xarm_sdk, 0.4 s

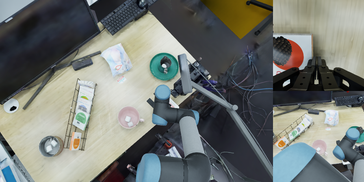R 324 -286 26, -7 -8 -99, 100 -7 -7, 1. Camera 284 3 1372, 14 -17 -98, -74 -67 1
arm.set_servo_cartesian([323.9, -286.5, 26.4, -176.2, 5.1, 86.2])
arm.set_gripper_position(13)

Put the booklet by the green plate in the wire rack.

arm.set_servo_cartesian([311.7, -286.0, 26.6, -176.2, 4.9, 85.4])
arm.set_gripper_position(0)
